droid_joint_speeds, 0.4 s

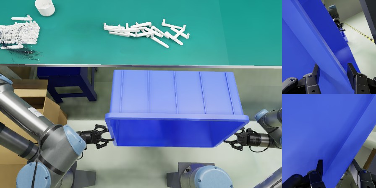R joints -143 -163 -92 -93 133 -20, 236 -545 467, 10 98 -15, -89 2 -45, 47. L joints -35 -179 -133 -46 49 204, 234 102 467, 11 -99 -3, -89 -8 -44, 46. Camera 20 -44 1694, 36 -1 -93, 1 -100 2

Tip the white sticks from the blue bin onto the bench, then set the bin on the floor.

[-0.04, -0.14, 0.16, -0.03, -0.04, 0.05, 0.73, -0.09, -0.15, 0.12, 0.01, -0.07, -0.04, 0.72]
